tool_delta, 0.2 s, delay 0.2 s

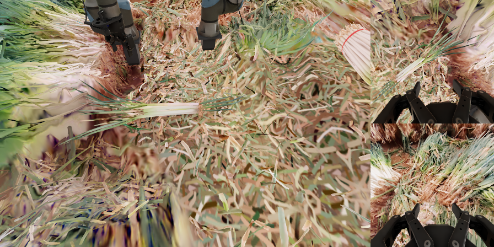R 181 251 1720, -4 87 49, 100 0 8, 87. L -301 505 821, -1 100 0, -88 0 48, 88. Camera 873, -1 79 62, 100 2 0

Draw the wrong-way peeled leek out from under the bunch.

L453445519500500501500
